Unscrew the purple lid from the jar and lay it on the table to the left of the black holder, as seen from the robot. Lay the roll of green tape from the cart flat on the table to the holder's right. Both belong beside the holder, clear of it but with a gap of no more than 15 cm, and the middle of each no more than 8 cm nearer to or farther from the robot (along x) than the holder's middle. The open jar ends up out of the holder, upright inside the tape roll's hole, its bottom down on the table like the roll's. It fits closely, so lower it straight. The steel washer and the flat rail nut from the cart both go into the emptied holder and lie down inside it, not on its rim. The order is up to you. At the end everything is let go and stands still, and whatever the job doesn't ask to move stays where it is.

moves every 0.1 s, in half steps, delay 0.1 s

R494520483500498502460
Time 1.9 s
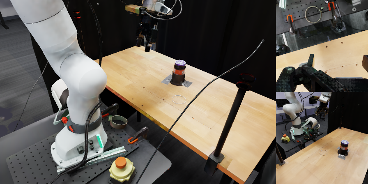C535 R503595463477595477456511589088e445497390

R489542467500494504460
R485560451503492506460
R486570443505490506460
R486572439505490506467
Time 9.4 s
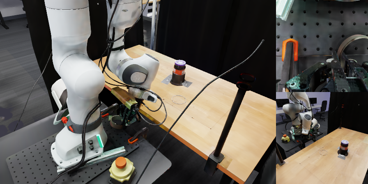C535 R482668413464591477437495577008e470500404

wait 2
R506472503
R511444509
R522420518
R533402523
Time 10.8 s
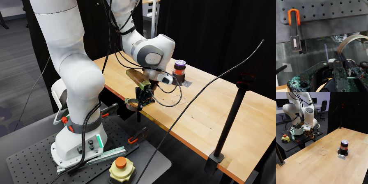C535 R500653427468594486446495584004e460497396

R590500533498528498497
R590500533498528498497
R590500535500528498497
R590500535500528498497
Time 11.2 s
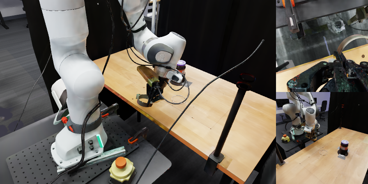C535 R513652435470595492458494591004e467499401

R592500535500528498497
R594502534500530498497
R594502534500530498497
R594502532500528496497
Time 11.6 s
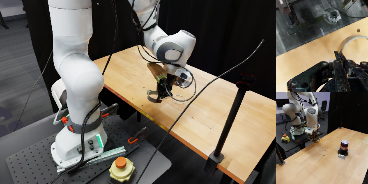C535 R525652443472596497470493595004e474502405

R596500532500528496497
R596500532500528496497
R598500534502528496497
R598502534502528496497
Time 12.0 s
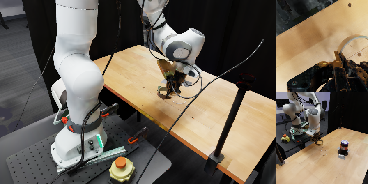C535 R538652450474597502481493598004e480505408

R598502532502530496497
R600502532502530496497
R600502532502530496497
R602502532500528496497
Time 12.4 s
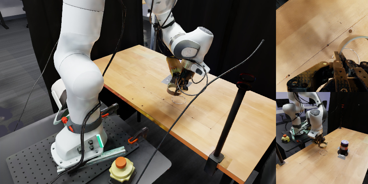C535 R550652458478597508493490599004e486509412

R602502532499528494497
R602502532499528494497
R602504532500520496497
R602504532500514498497
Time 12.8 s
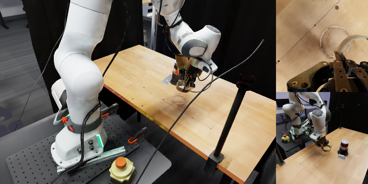C535 R562652465482598511504489599004e492513415

R600518530498508500497
R591528527496506504497
R570526513496506504497
R557536502496504504497
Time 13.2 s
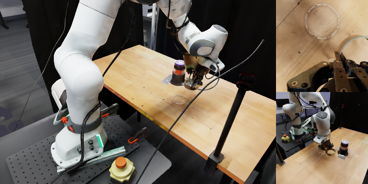C535 R574654472485598513507488599004e498520419

R544538493496504504497
R537538488496504504497
R529524485496504504497
R524520483496504504497
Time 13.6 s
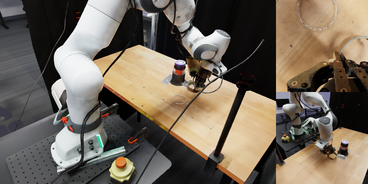C535 R578660475484598513507488599004e503526422

R520516484496504504497
R518514482
R516512480
R514512480
